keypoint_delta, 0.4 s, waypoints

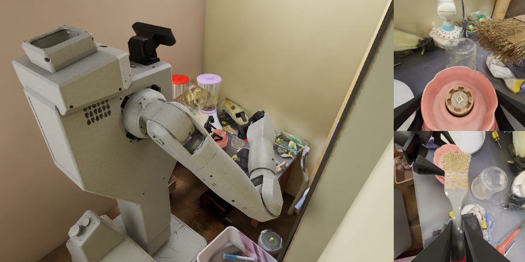R 235 788 1109, -30 80 52, 86 -1 51, 15. L 131 873 1239, 91 36 19, 21 0 -98, 83. Camera 964, 0 56 83, 100 0 0

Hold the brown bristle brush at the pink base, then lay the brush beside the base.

R497496501510499507483500492 L497526496491502541508502461
